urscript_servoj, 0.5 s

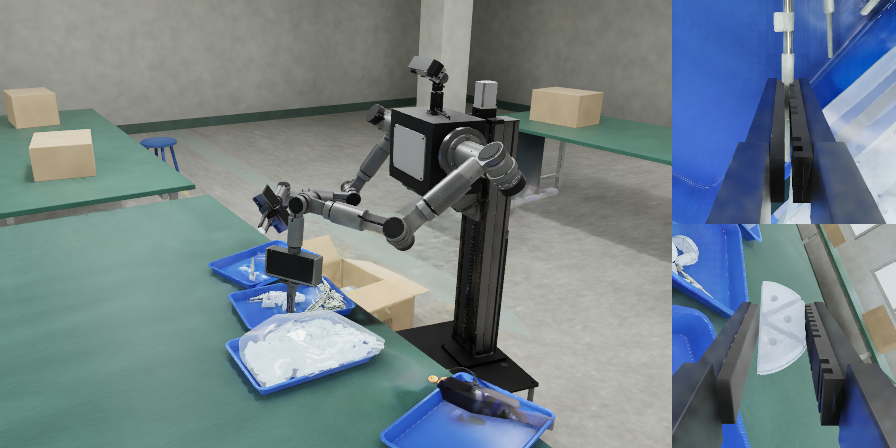R joints 121 -77 -87 -65 86 72 -137, 530 -172 164, 48 86 -18, 54 -12 84, 19. L joints -140 -96 145 -59 -29 94 88, 544 199 47, 11 6 -99, -68 73 -3, 3. Camera 942 1677 864, -32 -88 -34, -94 34 0
servoj([2.1171, -1.3363, -1.5102, -1.1300, 1.5050, 1.2523, -2.3910]) # right
rq_move(202) # right
servoj([-2.4468, -1.6749, 2.5285, -1.0287, -0.5108, 1.6449, 1.5418]) # left
rq_move(248) # left

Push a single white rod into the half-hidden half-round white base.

rq_move(255) # right
servoj([-2.4643, -1.6724, 2.5165, -1.0621, -0.5225, 1.6855, 1.5346]) # left
rq_move(255) # left
